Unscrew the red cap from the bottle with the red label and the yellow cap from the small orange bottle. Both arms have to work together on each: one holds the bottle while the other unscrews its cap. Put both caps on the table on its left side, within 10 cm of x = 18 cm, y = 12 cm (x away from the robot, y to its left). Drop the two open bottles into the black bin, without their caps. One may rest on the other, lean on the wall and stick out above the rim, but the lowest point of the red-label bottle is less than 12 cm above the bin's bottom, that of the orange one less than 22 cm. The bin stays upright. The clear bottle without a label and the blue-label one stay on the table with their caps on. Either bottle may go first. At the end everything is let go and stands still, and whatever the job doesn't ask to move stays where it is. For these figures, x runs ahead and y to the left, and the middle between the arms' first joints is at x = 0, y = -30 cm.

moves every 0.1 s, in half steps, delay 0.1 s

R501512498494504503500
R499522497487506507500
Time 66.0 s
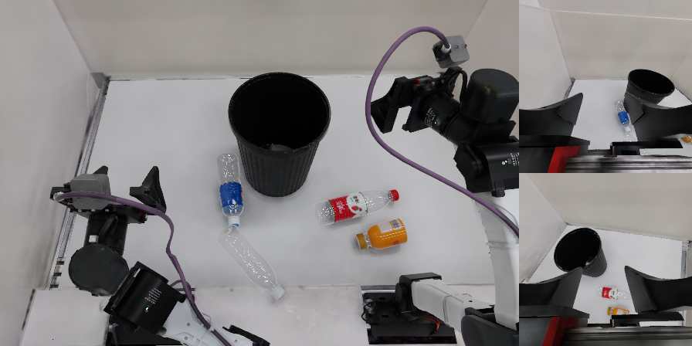C561 R557636366457529585590520539089 L439635330503484599600492496089

R499554493467516516500
R499582488450524526500
R496610482434534536500
R491630478423540539500
R489638474418546541500
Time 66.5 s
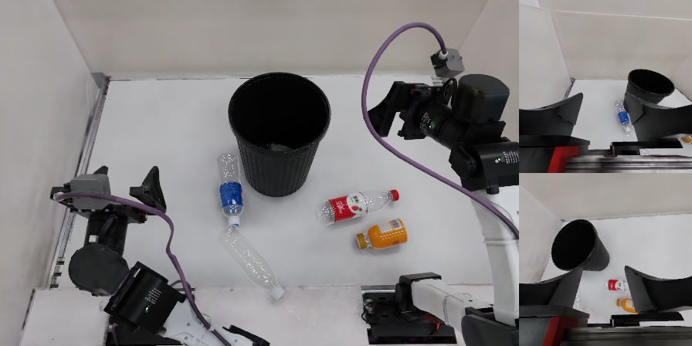C561 R558647365463543582591535522089 L439635330503484599600492496089

R489636469415550542500
R488634467416554540500
R484632465416556540500
R480628465415556537500
R478624464416556535500
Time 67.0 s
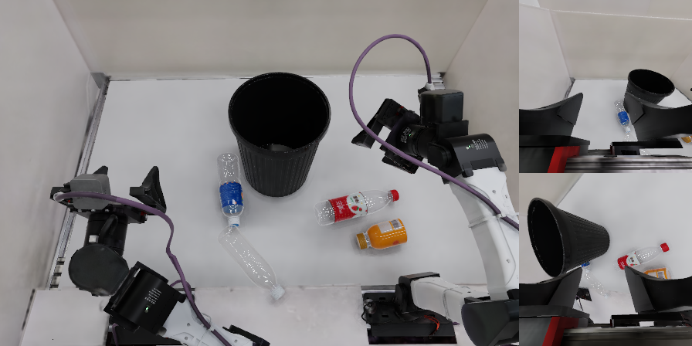C561 R556672360471573562580554474089 L439635330503484599600492496089

R475618465416558531500
R473616461417558529500
R472608458417560525500
R471604456417560520500
R470588457422554516500
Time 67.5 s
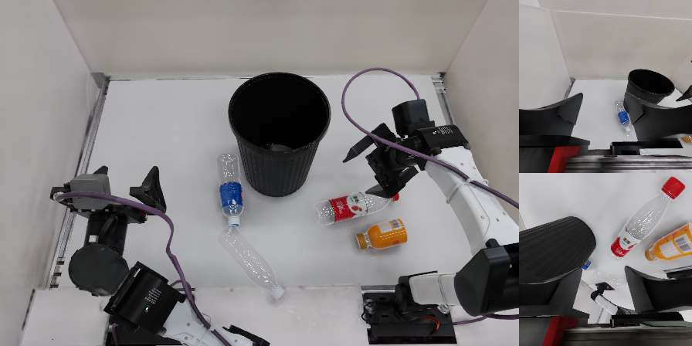C561 R554694356475592530555539426089 L439635330503484599600492496089

R472578458428550512500
R476560460440542507500
R478550459448536505500
R481534463458528503500
R484526465462522503500
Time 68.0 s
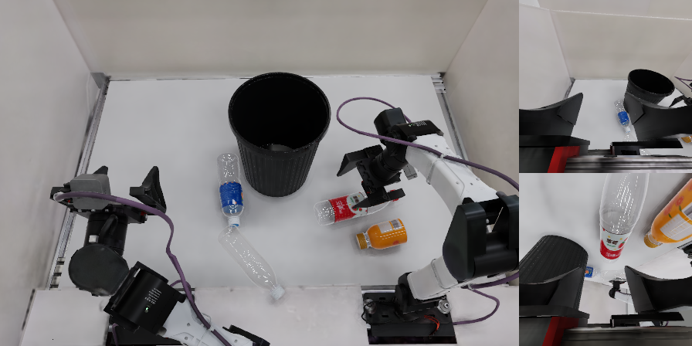C561 R551708353475597504531512406089 L439635330503484599600492496089

R487518468471514503500
R489512469477510501500
R490506472481506502500
R491504470483504502500
R491502470483502502500
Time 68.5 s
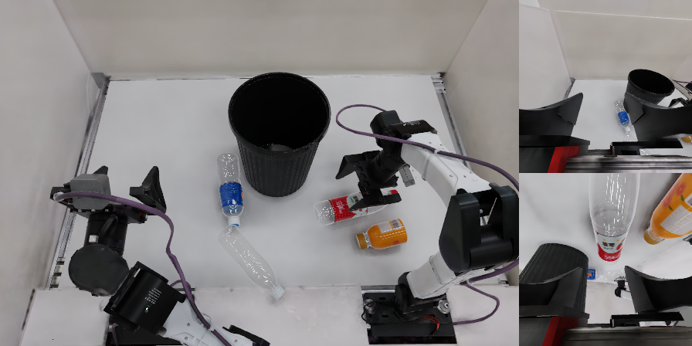C561 R550710353475597499524505403089 L439635330503484599600492496089

R491502470484502501500
R491504473484502501500
R492502476486502502500
R495502484490502502500
R498500490
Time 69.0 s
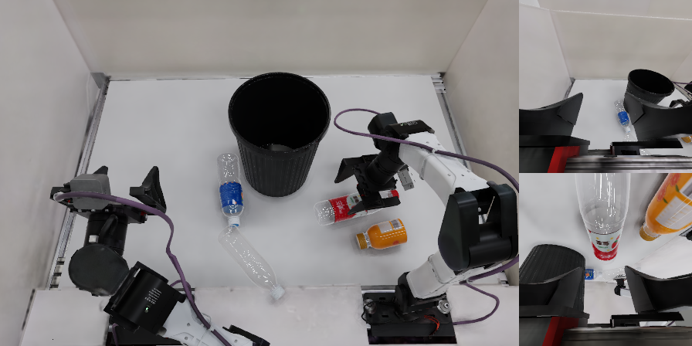C561 R549711350474596494524500403089 L439635330503484599600492496089

R500500496
R500500500
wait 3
R499502502503500495500
R499504502506500489500
R499518502508500475500
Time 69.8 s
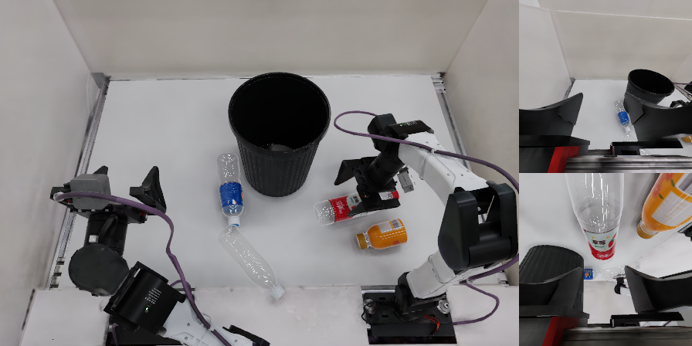C561 R548711349474596492523498403089 L439635330503484599600492496089

R504532505511502461500
R509558509515504458500
R514576516517508459500
R518582523515508472500
R517576529515508481500
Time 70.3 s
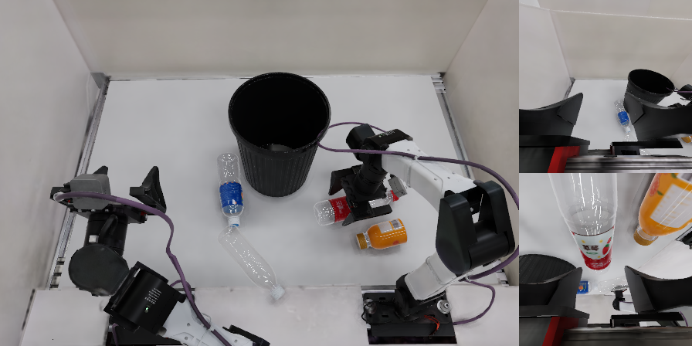C561 R546719345492599492525494403089 L439635330503484599600492496089

R512558533514506489500
R508542533514504494500
R504524531513502496500
R504514527511502497500
R505508521509502496500
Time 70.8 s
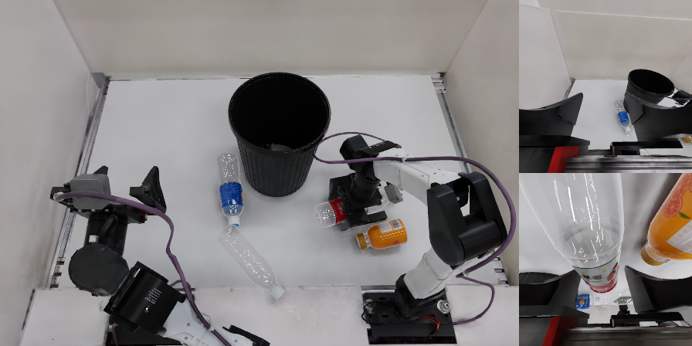C561 R547728347496600495522496403089 L439635330503484599600492496089

R507506517507502495500
R506506514507502495491
R507506513507500495491
R506506510505500496486
R505504507504500497492
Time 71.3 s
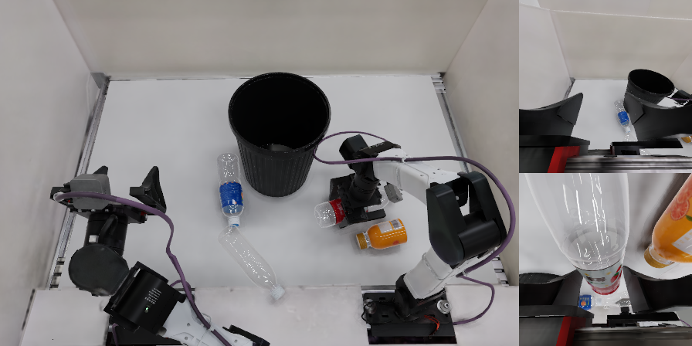C561 R548729348497600497521498402080 L439635330503484599600492496089

R503502504503500499460
R501502503500500500460
R500500500500500500460
R500500500500500500460
R500500500500500500460
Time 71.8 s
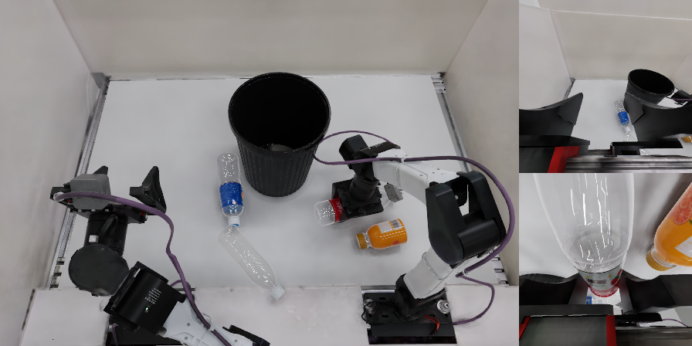C561 R548729349498600498521499402053 L439635330503484599600492496089

R500500500500500500460
R500482500 L498506504497504494500
R500466500 L496512507490508488500
R497442492504494497490 L492526516479520471500
R496416487509488496490 L490536524468532454500
R490396459525462486490 L496550529460552459500
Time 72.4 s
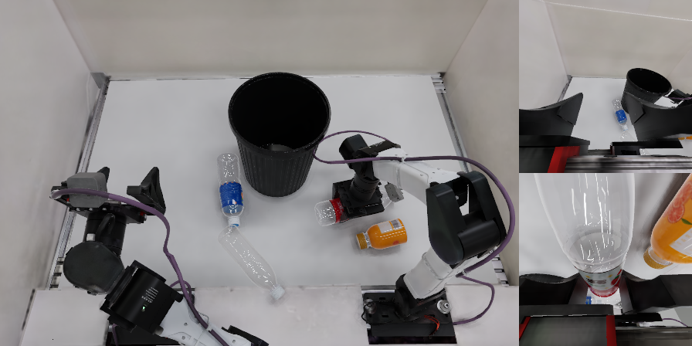C561 R548728348499600497522497402053 L439637331506489599599485492089

R488386433538440479490 L506556528463564476500
R494398416545422469490 L533562524475578505500
R508420414546416463490 L558564519486588527500
R527450426544416458490 L582570516492596541500
R532466442546416454490 L580574515497592548500
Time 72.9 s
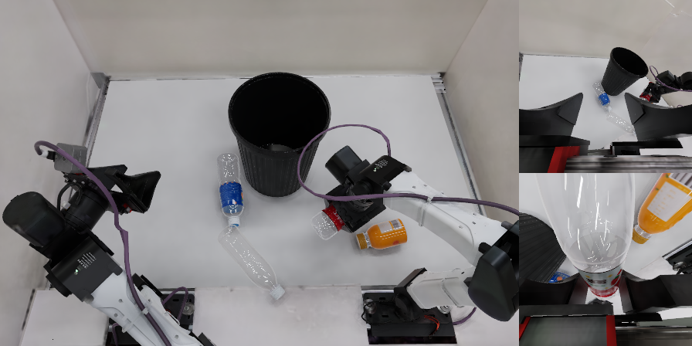C561 R542709335504597525559517421053 L440650338546509588585465460089

R527468465550416456490 L579576509500590552500
R521468477553416455490 L575580507502588553500
R511466492554416456490 L571582498505586552500
R501466503557416455490 L567582492507586551500
R486466513559416456490 L553574489513580545500
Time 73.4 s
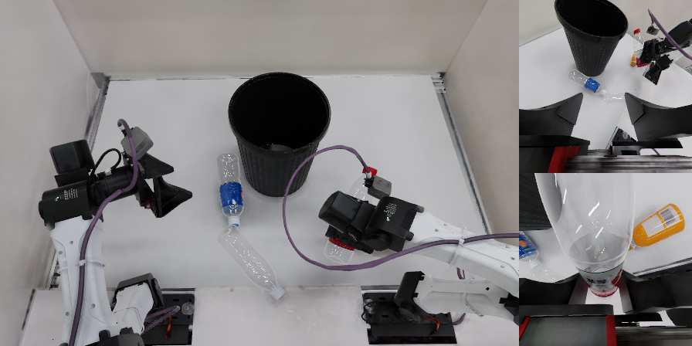C561 R544705324504585553594514470053 L456668340583532545553475419089

R472462519562416455490 L545562487519576537500
R456462524562418454490 L532546490522564527500
R441460528563420452490 L526532489524556519500
R423464535563424447490 L520514492523542512500
R408468538562428442490 L514506494520534508500
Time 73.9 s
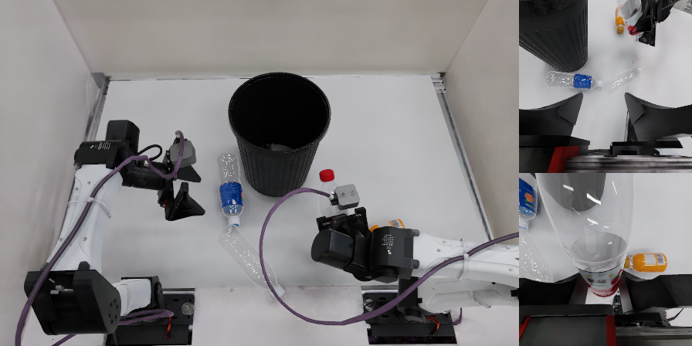C561 R537702324487564576594484530053 L464683339587550507517484403089

R394480548556434439490 L511496497516524504500
R383486556553438437490 L510488498512516502500
R387494565546450445490 L507484499510510498500
R392498573540458453490 L507482499508508497500
R410496573532468465490 L507480499506506497500
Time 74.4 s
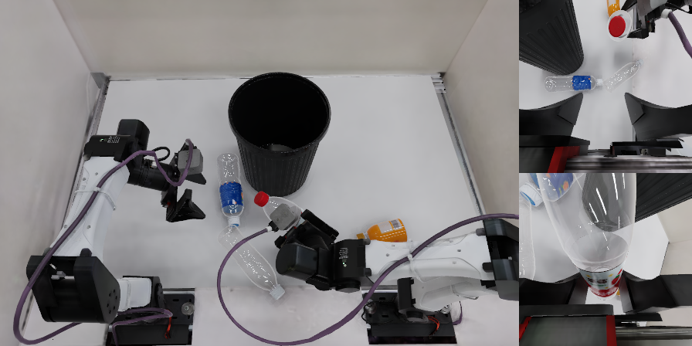C561 R521707330480553582563443552053 L465686338585552501509488401089

R423492575526476475490 L507480499505504498500
R434482562521482486490 L507482499504504497500
R440478550516484495490 L505488498
R448470536512488504490 L503494499
R452466527510490512490
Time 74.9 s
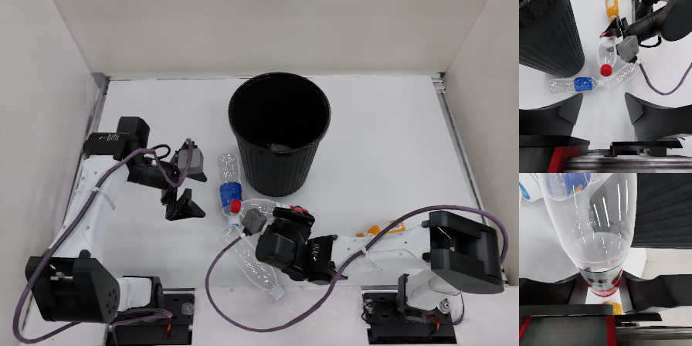C561 R513712339482549585540425552053 L465683338585552501506491401089

R459466522506494514490
R464468517506496514490
R469472516504498513490
R472472515504500513490
R473472513503500515490
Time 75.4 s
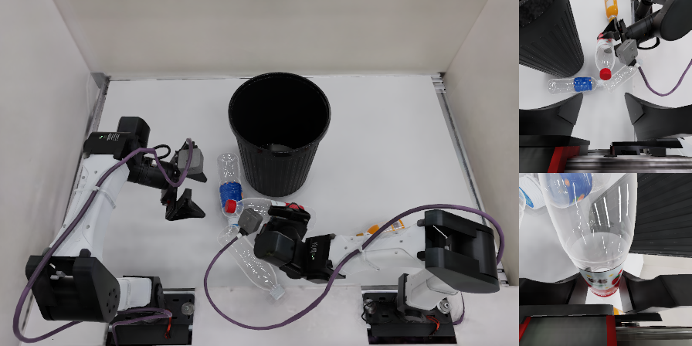C561 R511712341479547586538423552053 L465684338585552500506491401089

R473470513503500515490
R476472512502500514490
R483482507502500510490
R492492503
hold
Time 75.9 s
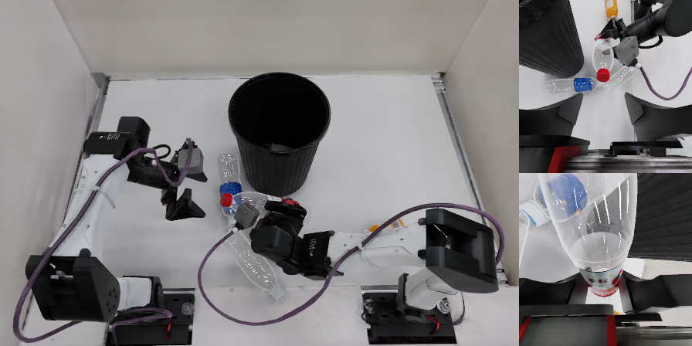C561 R508708342477545586543425550053 L465683338586552500506491401089

hold
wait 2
L504504500506502501500
L509506500511504501500
L517512502522512500500
L523518499531516500500
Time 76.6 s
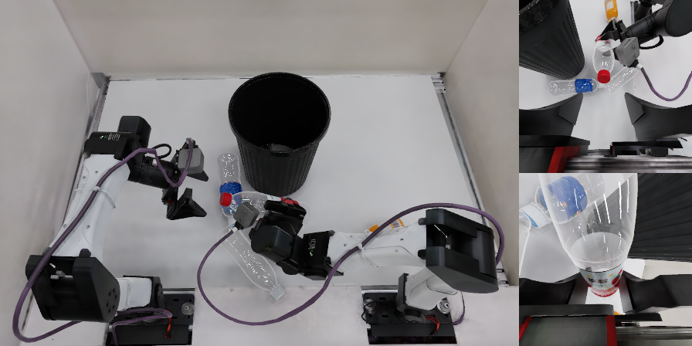C561 R507708343476545586543425550053 L466683339586551500505493400089

L524526497536520501500
L526530498539522502500
L526530502541522503500
L527532505541520503500
L526534507529512504500
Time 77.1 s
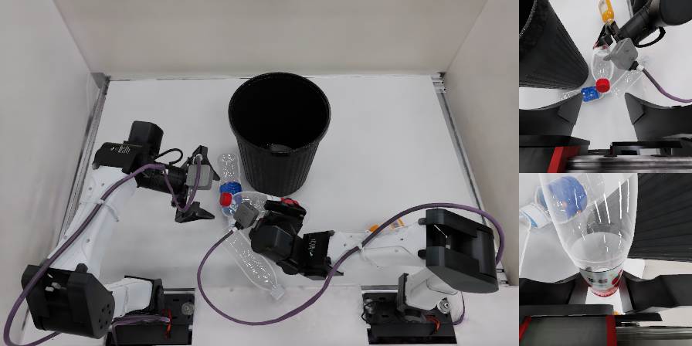C561 R507708343476545586543425550053 L472685338587550499491513401089

L524534510520506506500
L514532512512500506500
L505530512507496508500
L495528509503492508500
L493524505502492510500
